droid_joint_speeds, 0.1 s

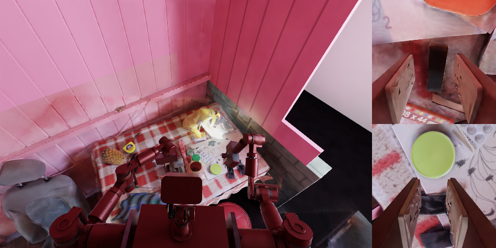R joints 160 -86 -89 -65 18 122 -82, 489 -259 134, 2 24 -97, 100 -3 1, 19. L joints 8 103 -7 -34 -73 83 -62, 498 129 28, -8 -2 -100, 26 -97 0, 31. Camera -80 -17 1224, 63 2 -78, 3 -100 0

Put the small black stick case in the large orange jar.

[0.00, 0.00, 0.00, 0.00, 0.00, 0.00, 0.00, 0.76, 0.01, 0.01, 0.01, 0.07, -0.01, -0.03, 0.05, 0.58]
